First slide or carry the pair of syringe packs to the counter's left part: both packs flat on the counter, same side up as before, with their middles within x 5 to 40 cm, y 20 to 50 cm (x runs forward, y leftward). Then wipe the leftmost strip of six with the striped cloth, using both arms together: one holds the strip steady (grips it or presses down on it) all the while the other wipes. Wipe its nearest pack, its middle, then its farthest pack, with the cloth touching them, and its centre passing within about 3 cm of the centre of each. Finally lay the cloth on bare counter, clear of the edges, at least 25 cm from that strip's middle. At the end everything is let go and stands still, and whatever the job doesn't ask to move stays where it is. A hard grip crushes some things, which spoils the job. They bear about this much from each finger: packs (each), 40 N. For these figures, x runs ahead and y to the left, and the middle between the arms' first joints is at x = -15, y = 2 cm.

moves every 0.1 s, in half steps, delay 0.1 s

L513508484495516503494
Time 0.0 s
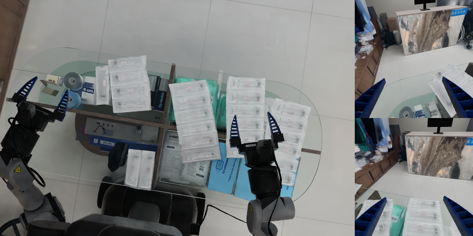C588 R562765264489527596599502510102e565772136 L402766288537527589592503461102e385789178

L527514470491532507494
L525518464488534508488
L525518464488534508488e425456489
L526518464488536508488e420448490
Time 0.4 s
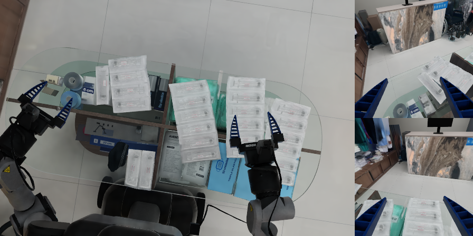C588 R562765264489527596599502510102e565772136 L408769282554534577581503442091e378786178

L526524464488536512488
L529522462490536512488
L531518463492536511488e449452512
L530518465492536511488e445444511
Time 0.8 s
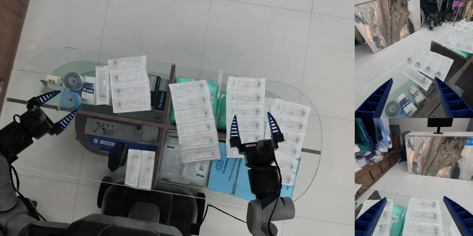C588 R562765264489527596599502510102e565772136 L414772274569543558563504422073e366777179

L527524462490536512488
L529520462492538513488
L530516465494538511488e468452531
L530516465496536513488e465444528
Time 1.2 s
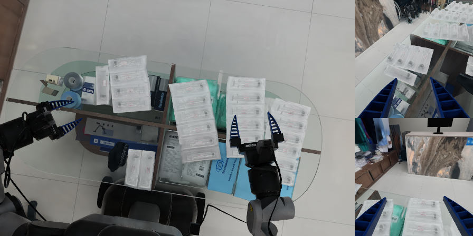C588 R562765264489527596599502510102e565772136 L420776266578552536539504408056e359768184

L529520462495536515490
L529518462496536513494
L530516465496536511500e485454540
L531516463498538514500e483446540
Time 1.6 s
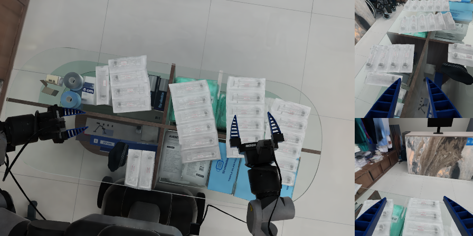C588 R562765264489527596599502510102e565772136 L427780258579560513514504401044e355760191

L527520462499536516500
L529518462500536514500
L530516465500538512500e504464547
L530514465502538513500e504458547
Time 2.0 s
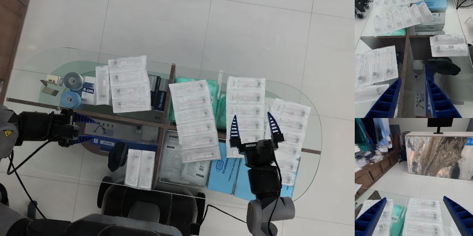C588 R562765264489527596599502510102e565772136 L433783251573567493486504401044e354753199

L526516464504536515500
L529516462504538515500
L531516463506538513500
L530516465506538511500e522476546
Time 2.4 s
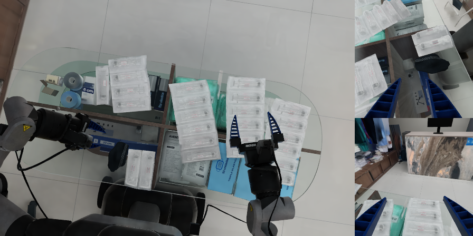C588 R562765264489527596599502510102e565772136 L438787243562575476461503408044e357748209

L530516465506538511500e522468546
L526516466508536514500
L528518464508538512500
L528518464508538512500
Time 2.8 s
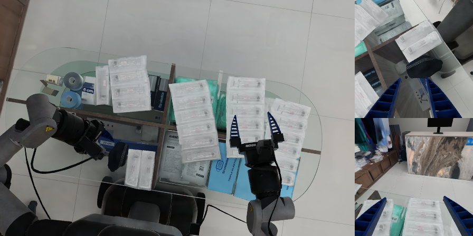C588 R562765264489527596599502510102e565772136 L444790236548581465438503422044e363744218

L526518466510538512500e537472545
L526518468510538510500
L525518470511538508500
L523520470511540508500
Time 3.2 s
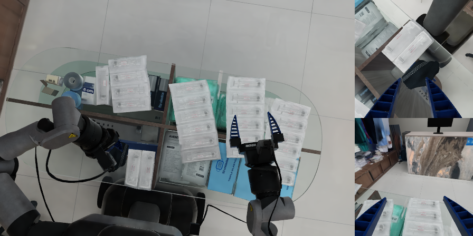C588 R562765264489527596599502510102e565772136 L449794229532586460419502441044e371741226

L523520470513538508500e548478537
L523520472513538508500
L523520473513538506500
L521520471511538506500
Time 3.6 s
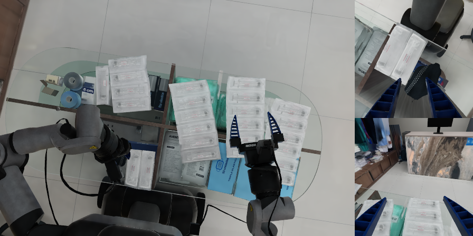C588 R562765264489527596599502510102e565772136 L454798224516591461406502465044e380738233

L521520471513538504500e552480527
L518520477513536504500e549476523
L516516480512530502500
L513512484508524501500
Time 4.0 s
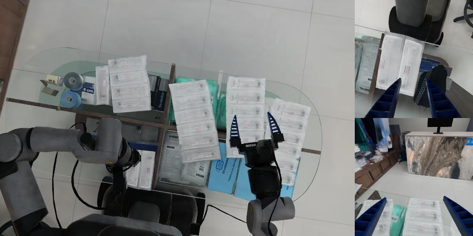C588 R562765264489527596599502510102e565772136 L458802218504594467401501490044e390735238

L508508489504514501500
L505506493504512501500e519464509
L505506493506512501500e521456510
L503506494506512501500
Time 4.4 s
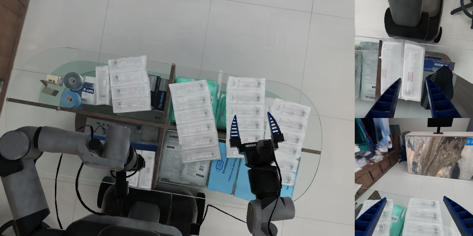C588 R562765264489527596599502510102e565772136 L460804216501595470400501501044e395733240

L505508493504512501500
L508508491504512501500e523472506
L508506491504512501500e525462506
L503504496504508501500
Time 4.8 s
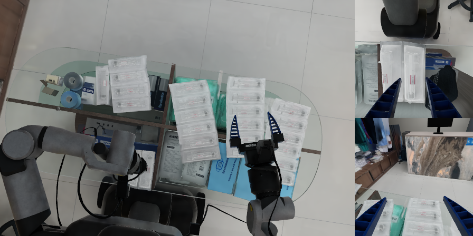C588 R562765264489527596599502510102e565772136 L461806215498596473400500509044e398728241

hold
Le506488501
Le506490501
hold
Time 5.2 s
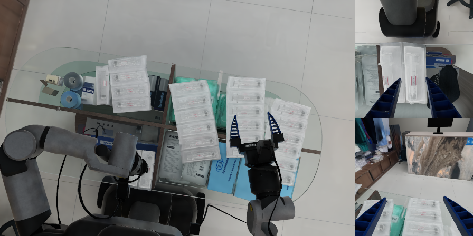C588 R562765264489527596599502510102e565772136 L462806214497597474401500511044e400725241

hold
hold
hold
L500510500
L498520500
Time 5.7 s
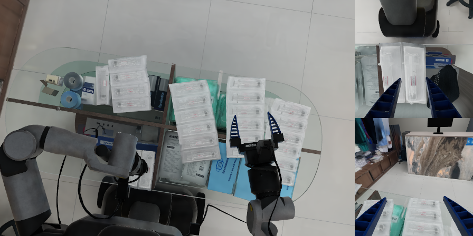C588 R562765264489527596599502510102e565772136 L461806214497597474401500511044e400724241

L498524498500502500500e510490502
L501520496e514484502
L498516500
L500510500
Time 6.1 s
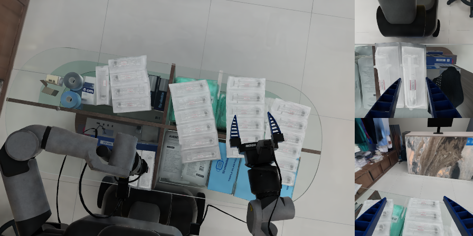C588 R562765264489527596599502510102e565772136 L461810214497597475401500512044e401724241

L500508500
L500512500
L500514500e510492502
L500514498e512490502
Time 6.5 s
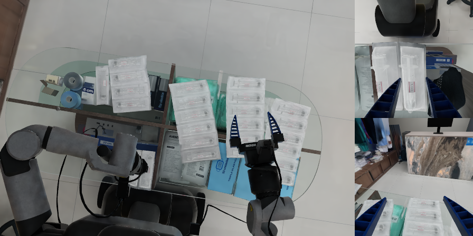C588 R562765264489527596599502510102e565772136 L461812214497597475401500512044e401724241

L500508500
hold
hold
hold
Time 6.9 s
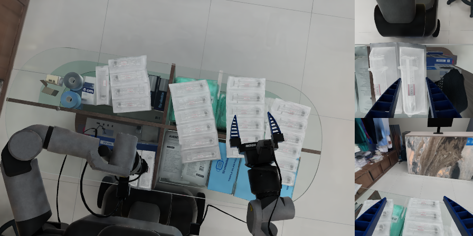C588 R562765264489527596599502510102e565772136 L461813214497597474401500512044e402723242

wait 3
L500500500500502500494
L500500500500502500494
L500500500500500502488
L500500500500500502488
L498500500500500500488
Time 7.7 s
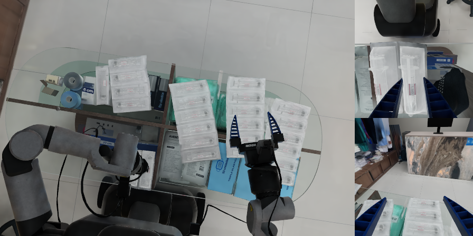C588 R562765264489527596599502510102e565772136 L461814214497597475401500513032e403723242

L498500500500500500488
L498500500500500500488
L500500500500500500494
L500500500500500500494
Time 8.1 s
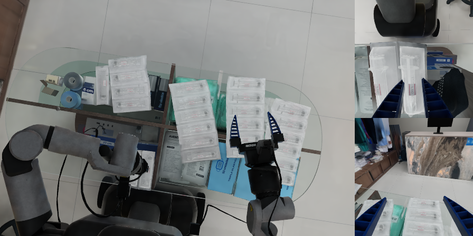C588 R562765264489527596599502510102e565772136 L461814214497597475401500513028e403722242

L500470500500500500494
L500440500500500500504
L493426507
L480428509
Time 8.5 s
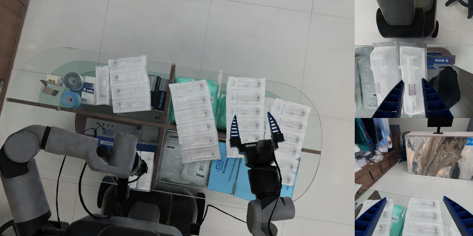C588 R562765264489527596599502510102e565772136 L460806214496596474401499512028e402719241

L486458508
L497486504
hold
hold
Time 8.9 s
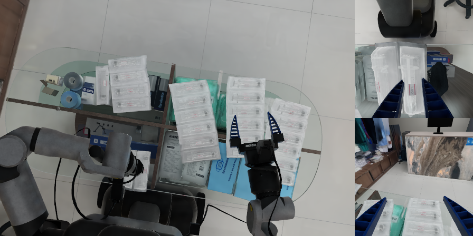C588 R562765264489527596599502510102e565772136 L458799215497597474401500512028e397714240

L472498509500494500500
L444498517500488500500
L430500520500484500500
L456502511500490500500
L455502513500492500500
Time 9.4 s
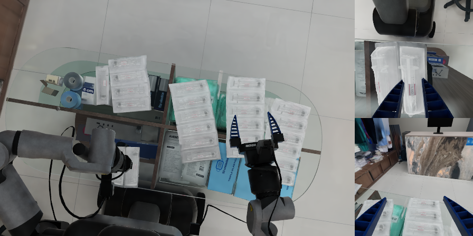C588 R562765264489527596599502510102e565772136 L448799218498597474400500505028e386713236

L442500516500490500500e441484467
L428502520500484500500e430482458
L456500511500490500500
L456500511498490500500
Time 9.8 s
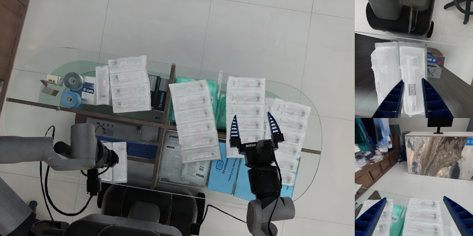C588 R562765264489527596599502510102e565772136 L437799222500597475400500498028e375711230

L443500515498488500500
L428502520500484500500
L455502513500490500500
L456502511500488502500
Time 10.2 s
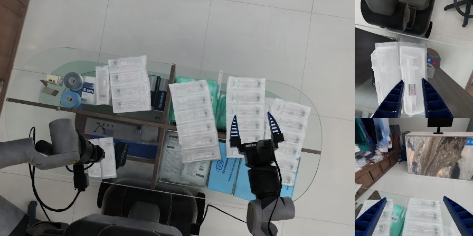C588 R562765264489527596599502510102e565772136 L426799225503597475400500490028e366709222

L440500516500486500500
L428500520498484500500
L455502513498490502500
L455504513500490502500
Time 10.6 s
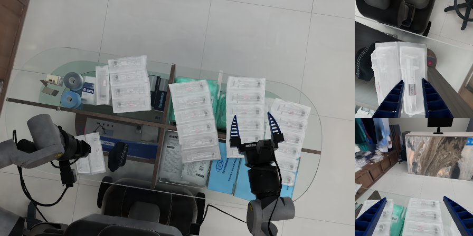C588 R562765264489527596599502510102e565772136 L415799228505597475402500482028e359708214

L440504516500488500500
L432506519500484500500
L451524512500488500500
L470538507500492500500
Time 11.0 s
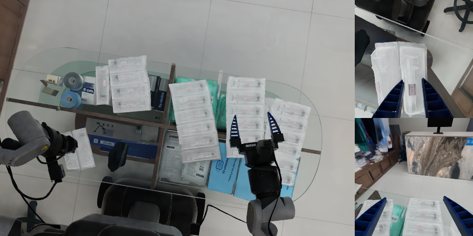C588 R562765264489527596599502510102e565772136 L404800231507597475403500475028e355708208

L481536503
L490532500
L498530500
L498526500
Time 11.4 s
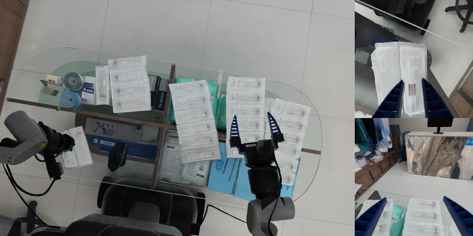C588 R562765264489527596599502510102e565772136 L401807232507597476404500472028e354709208

L500520500
L500516500
L500514500
L500514500
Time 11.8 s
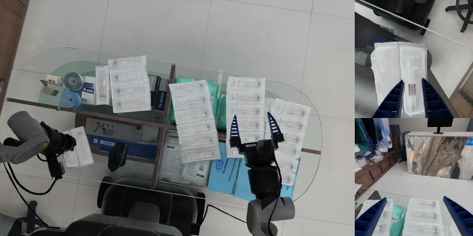C588 R562765264489527596599502510102e565772136 L401811232507597475404500472028e355711209

L500514500
L500514500
L500510500
L500506500
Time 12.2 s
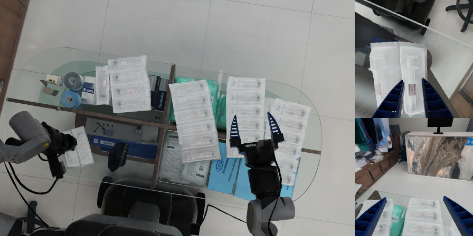C588 R562765264489527596599502510102e565772136 L401813232507597475404500472028e355712210

hold
hold
hold
R493510491496484499460 L500502500500498500519
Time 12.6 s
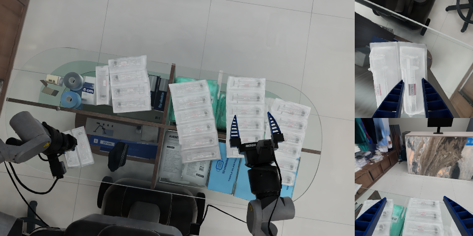C588 R562765264489527596599502510102e565771136 L401814232507597475404500472028e355712210

R487518482494470499460 L500502500500498500519
R498526477492468497460 L500480500500500500512
R496528477490468496474 L500460502
R496528477490466496486 L504450503
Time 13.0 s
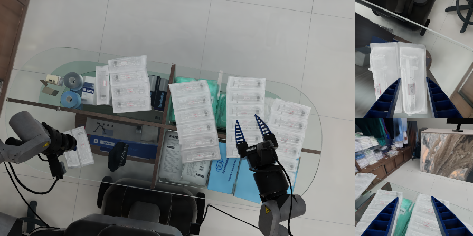C588 R558769260469531590595501532053e571765134 L401812232507597475404500472045e355711210

R494524479492466497500 L508452501500502500500
R495522479492466497500 L518464499498506500500
R491520480492466497500 L527472498498508498500
R489522480492466497500 L538484494496512497500
